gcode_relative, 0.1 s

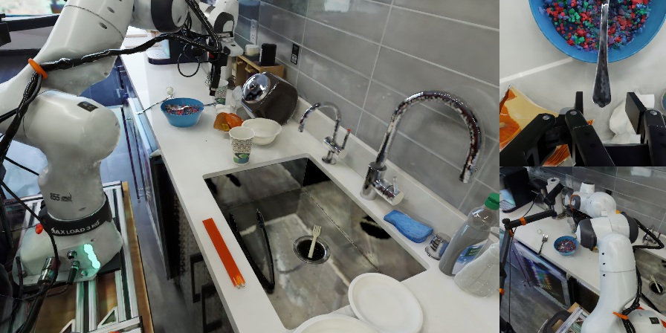R 466 575 308, -16 8 -98, 26 97 4, 45. Camera 116 -611 798, 34 75 -57, 93 -37 6

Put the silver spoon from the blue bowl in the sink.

G91 G1 X-0.3 Y2.4 Z-1.2 A-0.2 B-0.1 C-0.2 S45.3
